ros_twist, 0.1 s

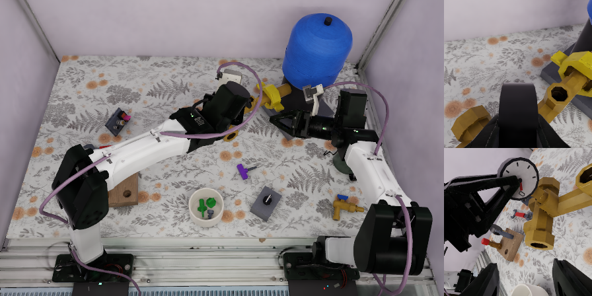R 321 -172 251, 37 89 -27, 48 -43 -77, 38. L 388 -50 252, 84 -22 -50, -23 -97 3, 22. Camera -161 4 956, 49 -4 -87, -1 -100 4

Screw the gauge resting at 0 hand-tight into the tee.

right_twist: {linear: {x: 0.000, y: 0.000, z: 0.000}, angular: {x: 0.00, y: 0.00, z: 0.00}}
right_gripper: {position: 0.038}
left_twist: {linear: {x: -0.010, y: 0.013, z: -0.015}, angular: {x: 0.06, y: 0.00, z: -0.74}}
left_gripper: {position: 0.000}
